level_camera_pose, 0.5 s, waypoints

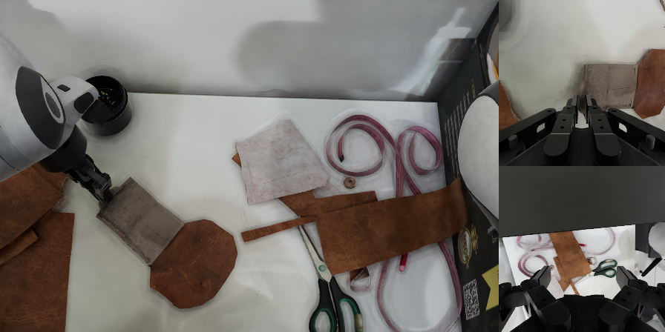R 275 580 234, -2 100 -2, -14 -2 -99, 85. L -237 832 337, 28 94 -19, 76 -34 -55, 9. Camera 882, 0 91 42, 100 0 0
R569645309498600498486498401085 L441708334528594481576466445009

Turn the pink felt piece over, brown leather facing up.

L439710336528594480576466445000
